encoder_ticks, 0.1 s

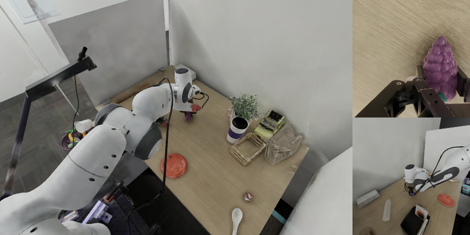R joints 9 71 12 -55 -26 125 -2, 767 181 24, 8 -15 -99, -47 87 -17, 40. Camera 212 -241 868, 45 43 -78, 70 -72 0
2148,2851,2189,1427,1757,3474,2020,40

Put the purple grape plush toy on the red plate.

2142,2782,2196,1372,1761,3455,2024,0
